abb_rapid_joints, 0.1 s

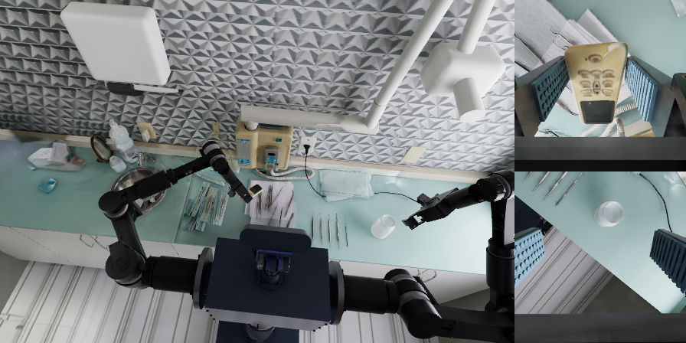R joints 52 0 -108 103 125 -20, 292 -491 402, 27 -1 -96, 64 -74 19, 84. L joints -4 55 -90 89 -75 -10, 452 125 137, 20 -23 -95, 72 70 -2, 51. Camera -196 30 1298, 56 4 -83, 10 -100 2
T_ROB_R: MoveAbsJ [52.3,-0.2,-108.1,102.7,124.6,-20.1], vmax, fine, tool0;
T_ROB_R: g_MoveTo 84.4;
T_ROB_L: MoveAbsJ [-3.8,55.2,-90.2,88.8,-75.0,-10.2], vmax, fine, tool0;
T_ROB_L: g_MoveTo 51.3;

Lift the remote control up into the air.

T_ROB_L: MoveAbsJ [-4.0,56.3,-92.1,85.6,-73.0,-0.9], vmax, fine, tool0;
T_ROB_L: g_MoveTo 40.1;
